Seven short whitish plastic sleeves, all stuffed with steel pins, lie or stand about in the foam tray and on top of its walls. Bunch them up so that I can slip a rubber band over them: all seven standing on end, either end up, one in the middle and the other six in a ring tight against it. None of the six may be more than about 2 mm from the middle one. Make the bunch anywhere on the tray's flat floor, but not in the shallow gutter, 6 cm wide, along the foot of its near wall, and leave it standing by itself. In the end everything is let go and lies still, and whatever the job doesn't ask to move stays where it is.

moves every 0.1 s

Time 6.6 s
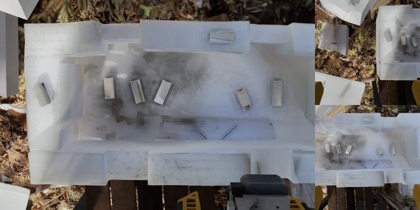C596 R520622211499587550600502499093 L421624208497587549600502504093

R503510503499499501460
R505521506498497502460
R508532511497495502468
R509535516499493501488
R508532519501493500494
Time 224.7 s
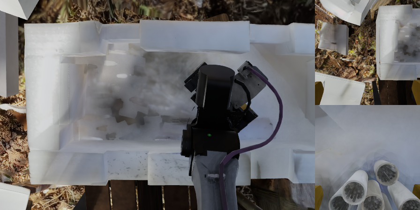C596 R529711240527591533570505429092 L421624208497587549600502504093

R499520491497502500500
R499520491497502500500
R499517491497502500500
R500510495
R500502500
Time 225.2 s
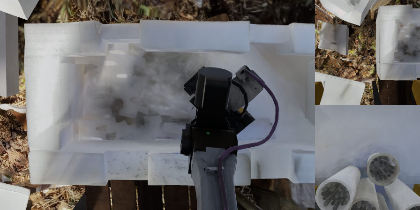C596 R529717237526592529569503428092 L421624208497587549600502504093

R501499502
hold
hold
hold
hold
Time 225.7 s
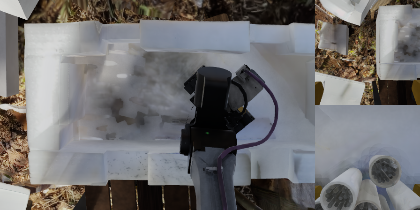C596 R529716237527591530569504427092 L421624208497587549600502504093

hold
hold
R500500499500500500466
R500500499500500500466
R500500499500500500482
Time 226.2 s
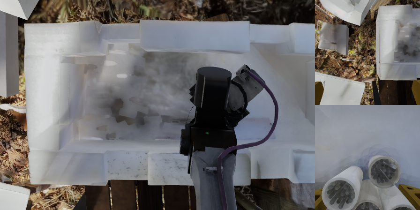C596 R529716237527591530569503427060 L421624208497587549600502504093

hold
hold
hold
R499500499500500500533
R499500499500500500533
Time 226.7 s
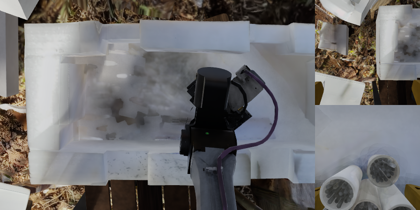C596 R529717237527592530569503427083 L421624208497587549600502504093

R499499500500500500518
R500498502
R500498502
R500498502
R500488502
R500478502
R500468502
R501457504
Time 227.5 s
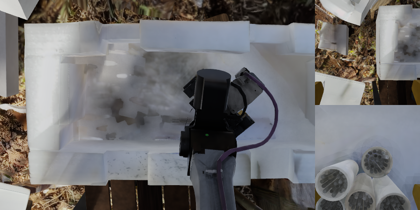C596 R529714235527592528569502427092 L421624208497587549600502504093

R501451507502497499500
R501451506502494500500
R501464501500486500500
R501476499499479500500
R500486499499473500500
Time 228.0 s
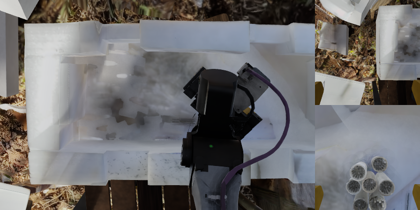C596 R529702238525591533576502435092 L421624208497587549600502504093

R500492497499471501500
R499493499500469501500
R498490505503468501500
R497487509505467501500
R497486509505466502500
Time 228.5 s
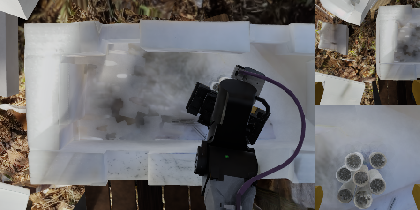C596 R529704234513593534593500463092 L421624208497587549600502504093

R497486508505466502500
R497487507505466502500
R496487507505466502500
R495488506505466502500
R495488506505466502500
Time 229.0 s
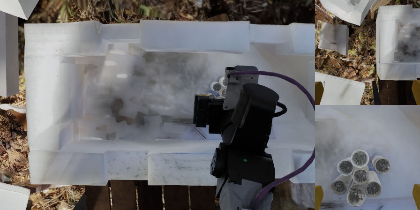C596 R530704234500593536600501497092 L421624208497587549600502504093

R495488506505466502500
R495488505504466503500
R495489506503465503500
R494491504502465504500
R493496501501466504500
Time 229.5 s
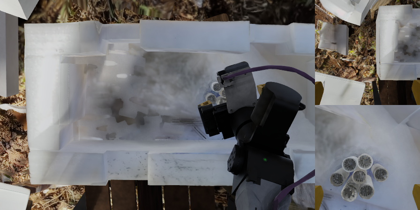C596 R531701235488592537595499533092 L421624208497587549600502504093

R491499497500474505500
R491499497500483505500
R491497498500489505500
R493497501501493505500
R494496502501495505500
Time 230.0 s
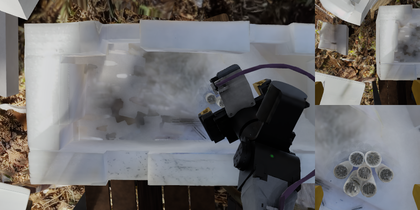C596 R530702234482593533588500547092 L421624208497587549600502504093

R495496503501496506500
R496497502501497505500
R497499500500498504500
R498500498
R498500499
